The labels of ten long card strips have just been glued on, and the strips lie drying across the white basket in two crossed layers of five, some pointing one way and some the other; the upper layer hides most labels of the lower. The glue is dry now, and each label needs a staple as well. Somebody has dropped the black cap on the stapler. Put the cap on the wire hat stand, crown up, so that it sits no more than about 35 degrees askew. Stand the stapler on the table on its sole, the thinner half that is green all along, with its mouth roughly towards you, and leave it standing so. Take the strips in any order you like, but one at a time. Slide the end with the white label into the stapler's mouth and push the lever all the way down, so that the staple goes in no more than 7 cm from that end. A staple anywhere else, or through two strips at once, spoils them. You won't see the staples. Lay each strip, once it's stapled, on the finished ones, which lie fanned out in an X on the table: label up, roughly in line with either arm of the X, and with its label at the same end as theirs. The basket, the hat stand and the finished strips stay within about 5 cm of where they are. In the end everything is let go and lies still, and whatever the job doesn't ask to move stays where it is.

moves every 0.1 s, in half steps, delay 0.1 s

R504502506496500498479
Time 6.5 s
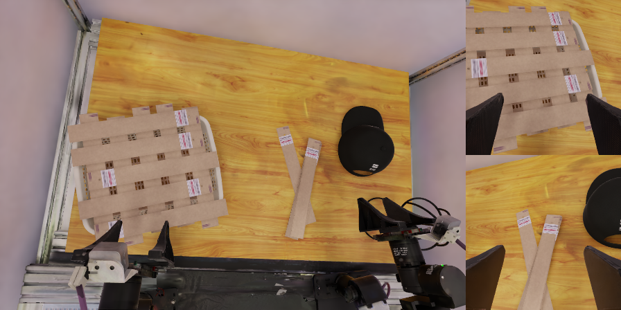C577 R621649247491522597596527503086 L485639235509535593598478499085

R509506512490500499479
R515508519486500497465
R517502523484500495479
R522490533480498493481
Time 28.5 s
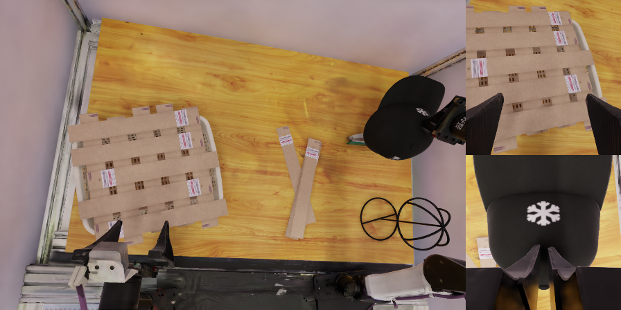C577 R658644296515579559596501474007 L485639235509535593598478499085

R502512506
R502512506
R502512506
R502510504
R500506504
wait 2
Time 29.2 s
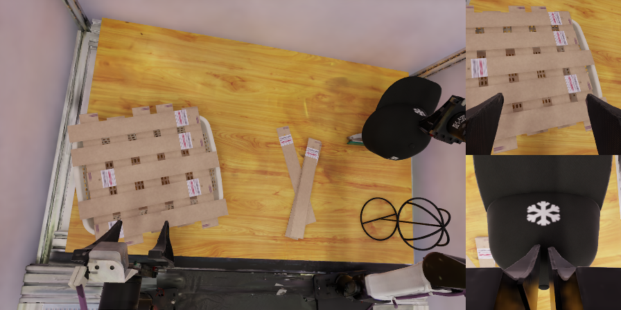C577 R658646296515580558596501474007 L485639235509535593598478499085

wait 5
R493482482504498500494
R486466465506498500494
R474442435510498497494
R463408412518496497494
R454382397524496495494
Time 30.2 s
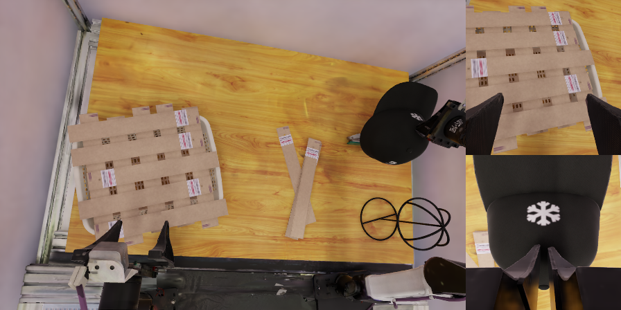C577 R656647292514582556597501474007 L485639235509535593598478499085

R454374393526496494494
R457390390522498495494
R461414388514498497494
R463434384508500498494
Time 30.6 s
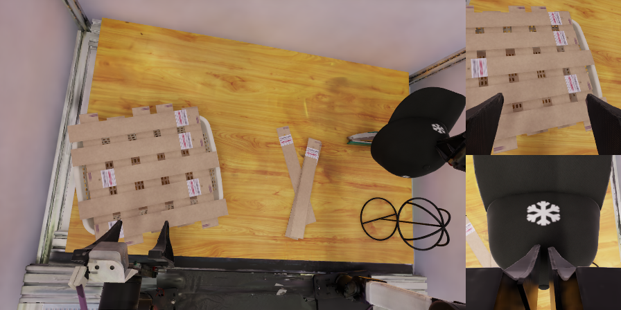C577 R649627278515571569597502477007 L485639235509535593598478499085

R465436382508502498494
R467438378508504498494
R470436374510506497494
R479446379508508498494
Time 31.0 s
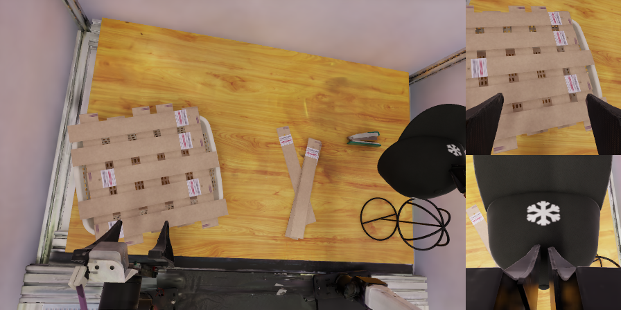C577 R643614260516565574598502478007 L485639235509535593598478499085

R487454387506510498494
R494460402506510498494
R500466404506512498494
R504470402508512498494
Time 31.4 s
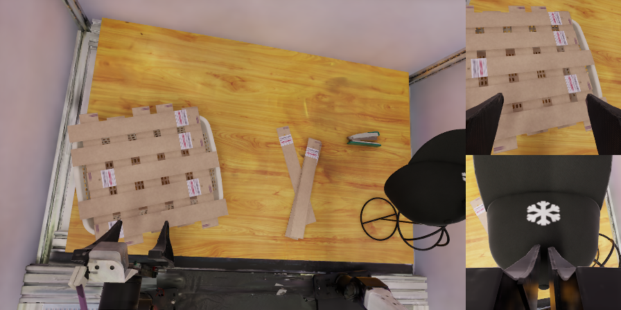C577 R641608247518562576597502476007 L485639235509535593598478499085

R506474403506512498494
R512480403506514498494
R518488405504518498494
R531506410500522498494
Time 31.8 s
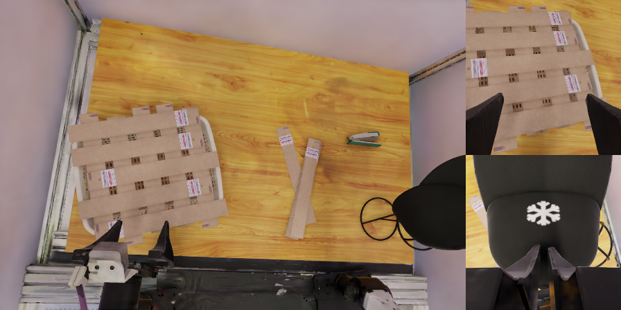C577 R641604234522558578596502471007 L485639235509535593598478499085

R539518414496524500494
R550540427488528503494
R547556445480526507494
R540568472475520512494
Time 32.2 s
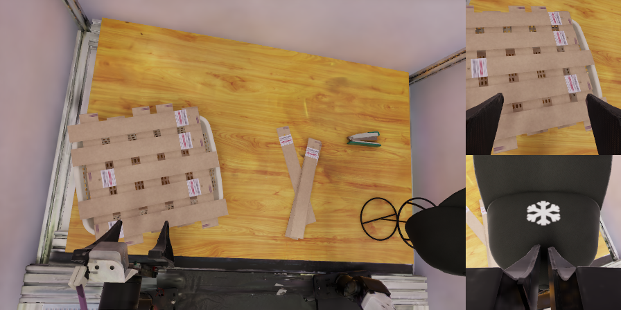C577 R649605220536557574589502455007 L485639235509535593598478499085

R538574494471516516494
R539576512469512520494
R537570520469510520494
R527552516477506517494
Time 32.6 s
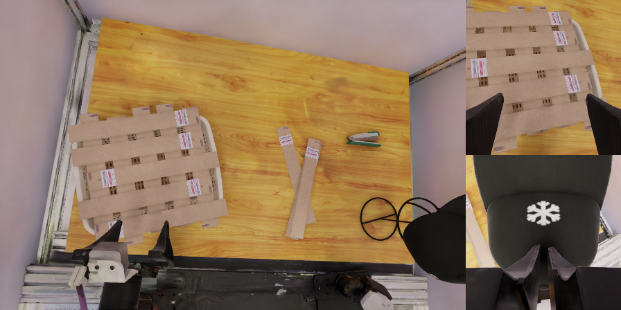C577 R656614218541568560582502442007 L485639235509535593598478499085

R519544515479504515494
R515536511483502515494
R512530505485502513494
R512530503485502513494
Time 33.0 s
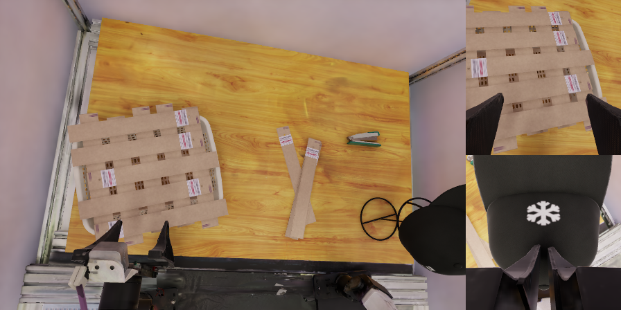C577 R661621222538577551579501439007 L485639235509535593598478499085

R506524504487500511494
R502520502489500511494
R500516500490500509494
R502514498490500509494
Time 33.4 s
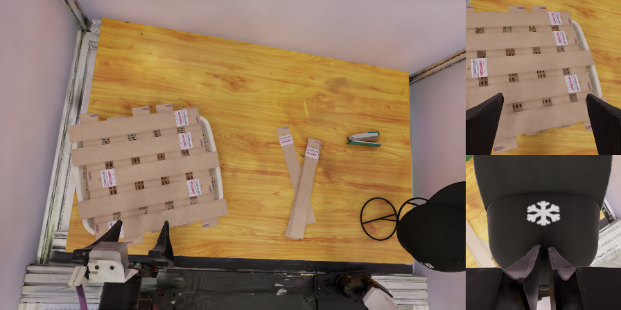C577 R664625224536582545578501437007 L485639235509535593598478499085

R504514498490500509494
R504512498490500509494
R500506496494500508494
R494500494496498506494
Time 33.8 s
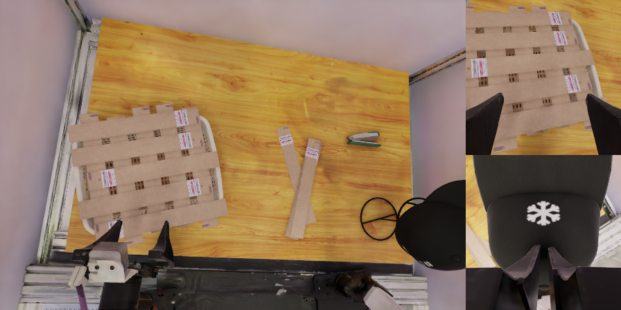C577 R666628225534585541577500436007 L485639235509535593598478499085

R491496490
R489494491
R491496490
R491496490
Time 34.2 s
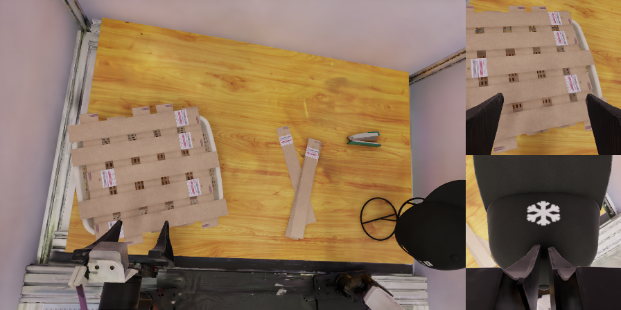C577 R666628225533585540577501436007 L485639235509535593598478499085

R494496492
R494498494
R496500498
hold
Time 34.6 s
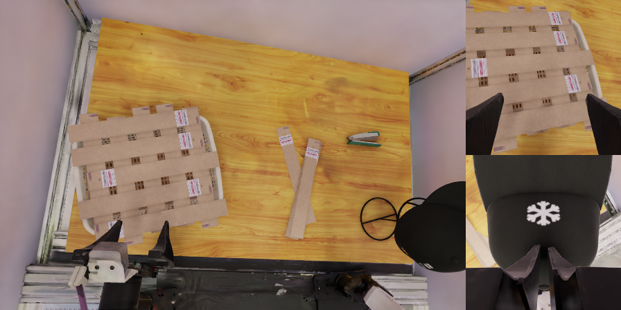C577 R665627224532586541577502437007 L485639235509535593598478499085

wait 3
R509510512496504502494
R517520521492506506494
R524528531488508509494
R528532534487510511494
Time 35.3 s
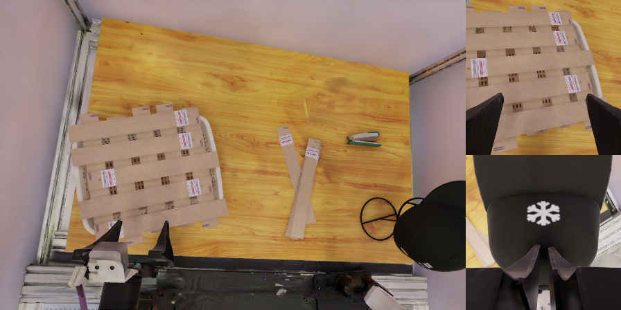C577 R666630227529588537577501437007 L485639235509535593598478499085

R526528533489512511494
R524524527489512511494
R521524521489512511494
R519526517489512511494
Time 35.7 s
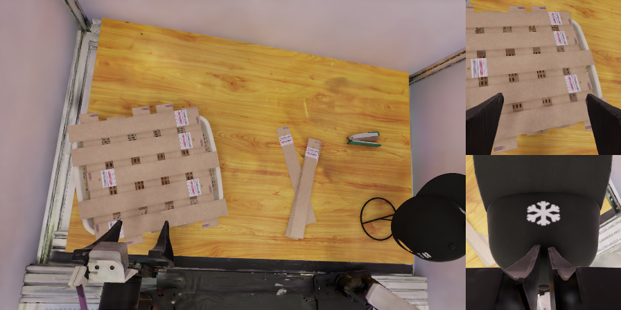C577 R670634232524592531576502435007 L485639235509535593598478499085

R519528511487512511494
R517526509489512511494
R510518503490510509494
R508516502492510508494
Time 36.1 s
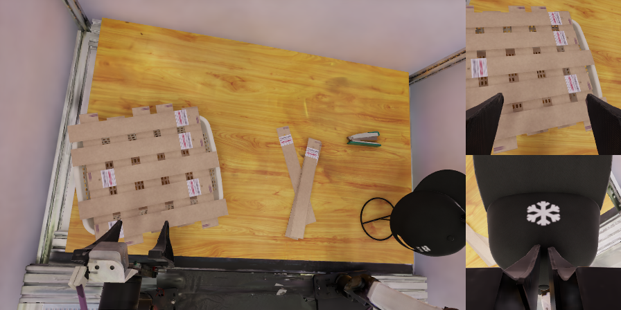C577 R673639235521595525574502433007 L485639235509535593598478499085

R504512500492508508494
R504512500492508508494
R506516502492508508494
R506516502492508506494
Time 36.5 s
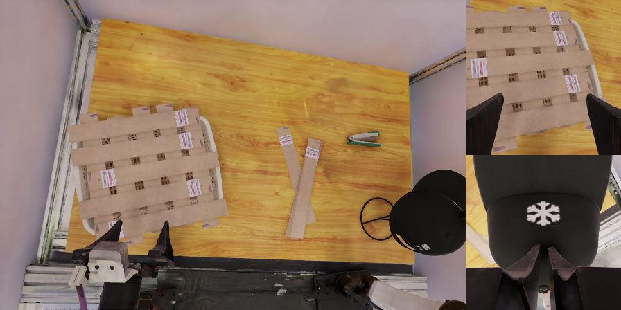C577 R674641236518596521573502432007 L485639235509535593598478499085

R506516504492508506494
R504510502494508504494
R502506500496508504494
R502502498498506502494
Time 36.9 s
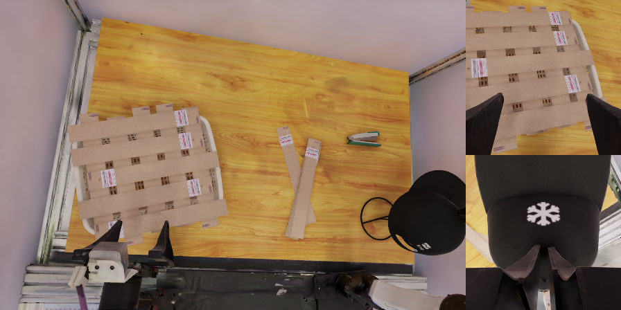C577 R675643237515597518572501431007 L485639235509535593598478499085

R500500496500506502494
R500500496500506502494
R500500496500506500494
hold
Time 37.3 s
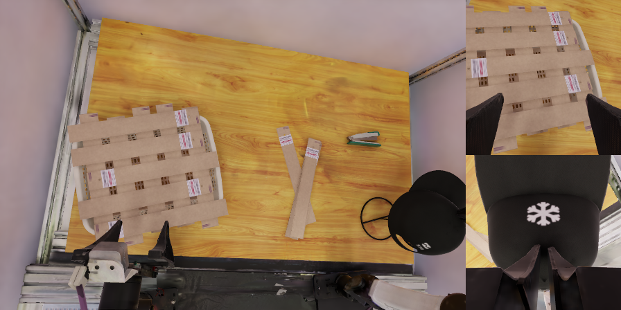C577 R675643236515597517572502430007 L485639235509535593598478499085

hold
hold
hold
hold
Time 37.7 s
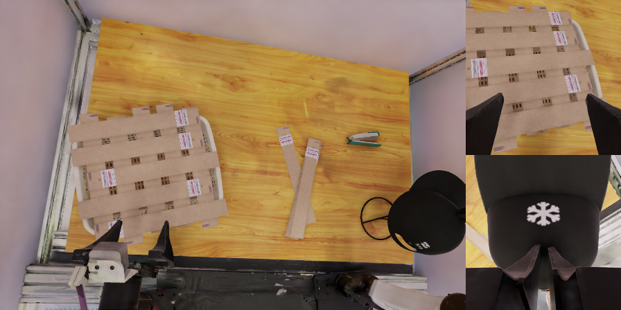C577 R675643236515597517570502429007 L485639235509535593598478499085

hold
R500500498498500500522
R500500498498500500522
R500500498498500500519
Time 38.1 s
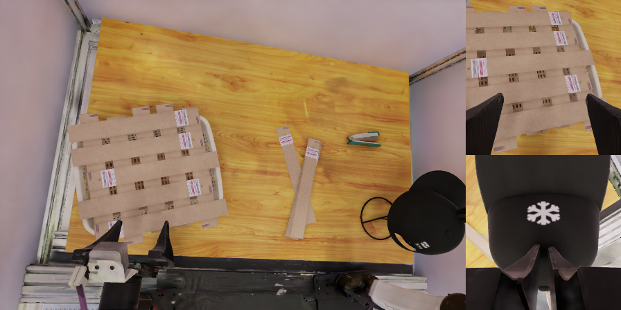C577 R675643236515597517570502429017 L485639235509535593598478499085

hold
hold
hold
hold
R502484500506498494500
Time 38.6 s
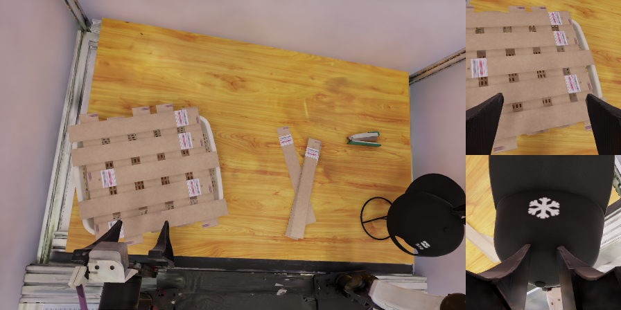C577 R675643236515597517570502429028 L485639235509535593598478499085

R502468502513498489500
R503450510523500483506
R501432516533502476506
R494442536531506476525
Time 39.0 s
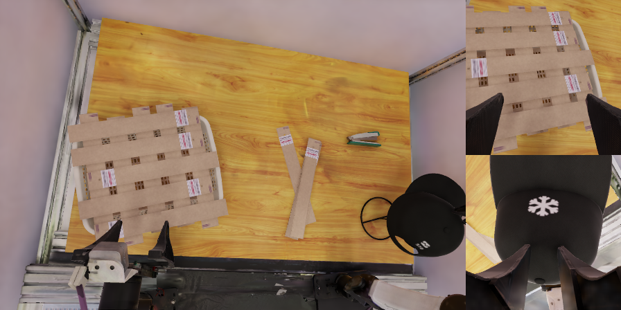C577 R675641236517597520570502428031 L485639235509535593598478499085

R487460555525512478521
R479486579515516485524
R475506594511522489510
R483514591508526492507
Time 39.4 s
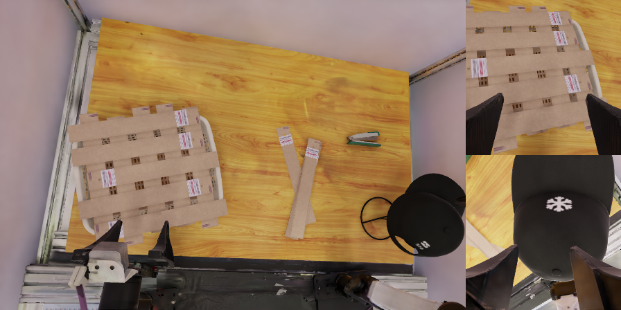C577 R670635243527592528567503426062 L485639235509535593598478499085

R483526589508530492500
R481530587508534492500
R477532588509536489500
R484526571510530491500
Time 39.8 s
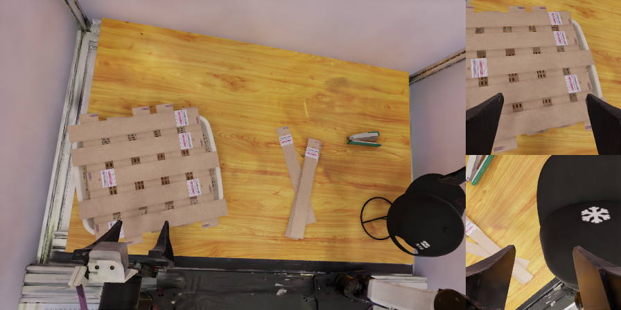C577 R666639253531592524560501420062 L485639235509535593598478499085

R486532569510530491500
R486536569511532489500
R478546575509532489500
R480544565508526492500
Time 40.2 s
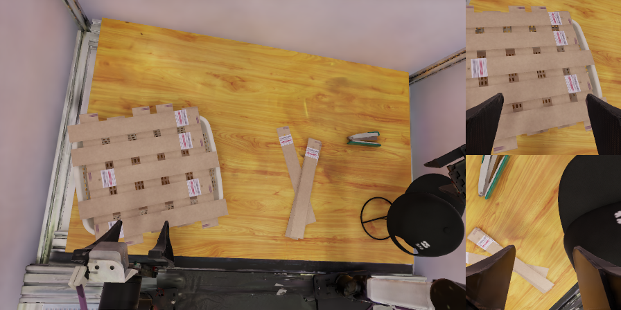C577 R661644262536591521550501413062 L485639235509535593598478499085

R484556561506528492500
R487562559506530492500
R484572561505532490500
R485566551502526492500
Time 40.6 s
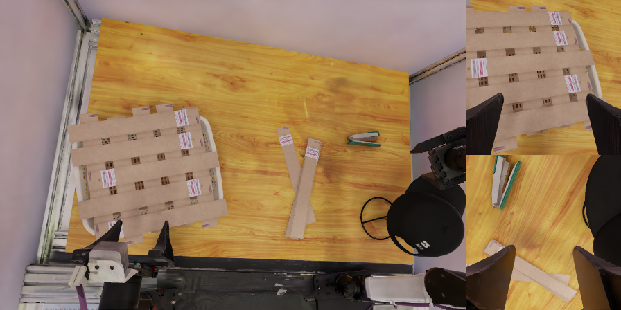C577 R657651270540590518539501408062 L485639235509535593598478499085

R487572549502526492500
R491574547504528492500
R491582551503530490500
R491572543502524492500
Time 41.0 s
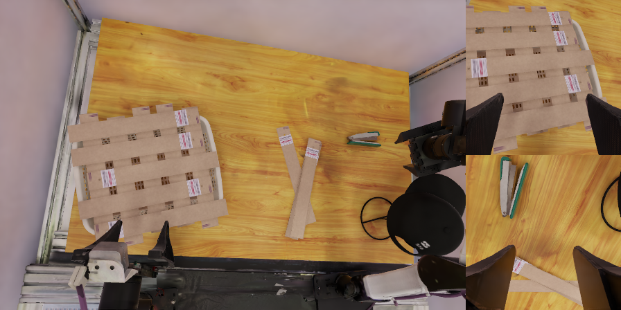C577 R654662278544589513527501404062 L485639235509535593598478499085

R491578543500524492500
R492576543502526492500
R491580547503528490500
R492564543504522492500
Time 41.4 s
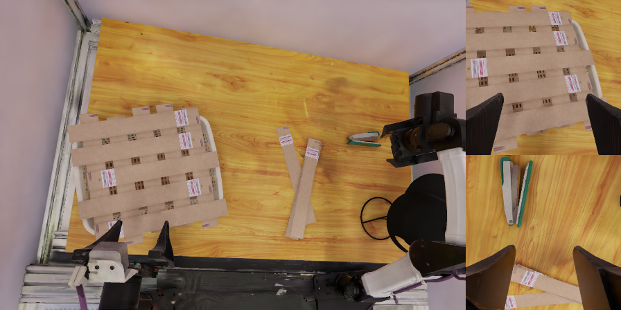C577 R652672282546588507517499402062 L485639235509535593598478499085

R491560545506522492500
R494550542507522490500
R494548540505522490500
R494548530501518490500
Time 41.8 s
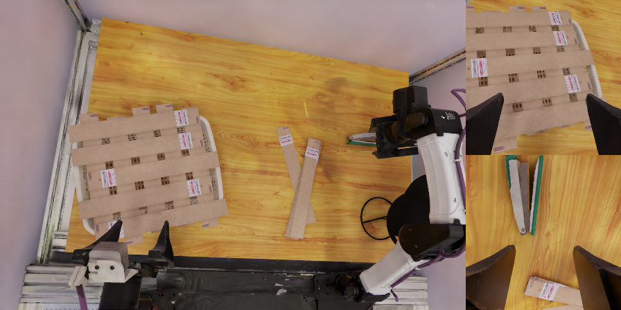C577 R650683289548587503505501400062 L485639235509535593598478499085

R495542522500514492500
R497534510498512492500
R500524506498510492500
R500520504498508492500
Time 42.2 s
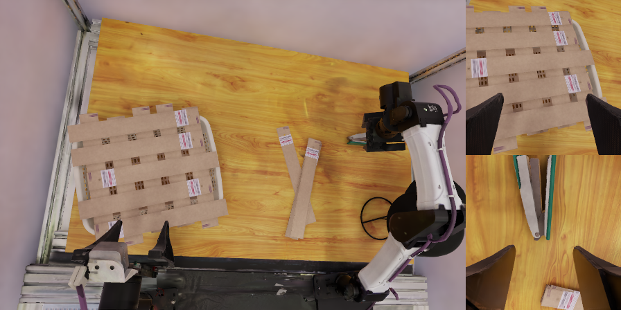C577 R649688293549587502499502400062 L485639235509535593598478499085

R498522502496508492500
R498522500494506494500
R498524500494506494500
R498522496494504494500
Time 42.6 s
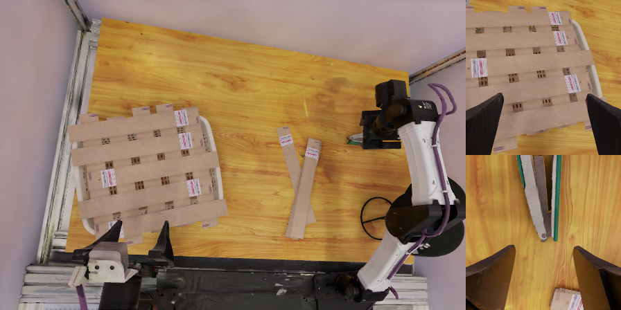C577 R648691295550587501495503400062 L485639235509535593598478499085

R500516494494504494500
R500510492494502494500
R500508492494500494500
R501508490492498494500
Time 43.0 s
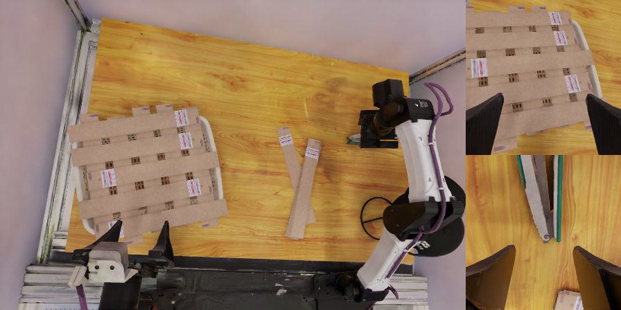C577 R648692296550587500493504400062 L485639235509535593598478499085

R501508490492498494500
R502508492494498494500
R502506494496500496500
R502502496
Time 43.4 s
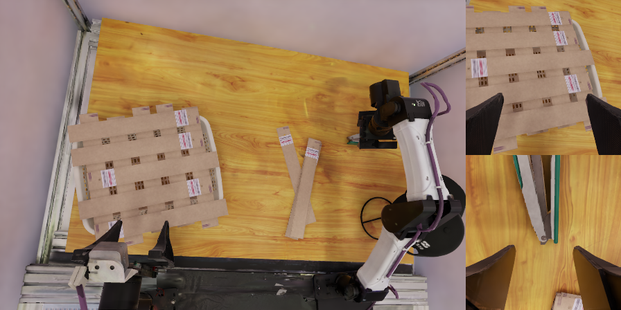C577 R648693295552586498494501400062 L485639235509535593598478499085

R502500496
hold
hold
hold
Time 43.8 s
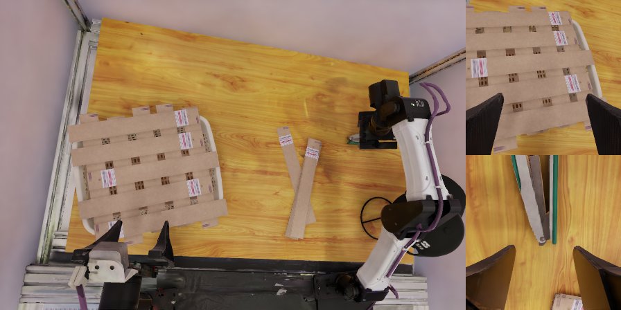C577 R648693295552585497494501400062 L485639235509535593598478499085

hold
R506522500
R510538499498498500500
R510540499
R508538508
R507534514506498500500
R507534512506498500500
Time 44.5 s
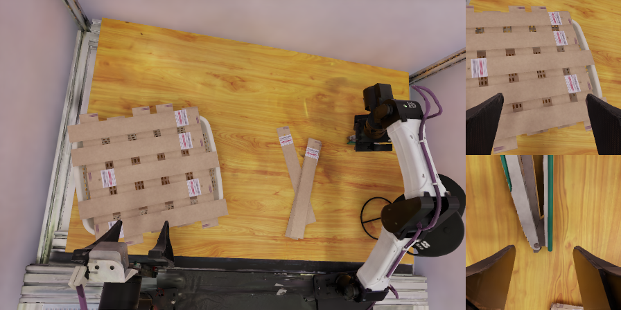C577 R648699293552585495494498400062 L485639235509535593598478499085

R507526512506498500500
R507522512506498500500
R507518514506498500500
R507520510
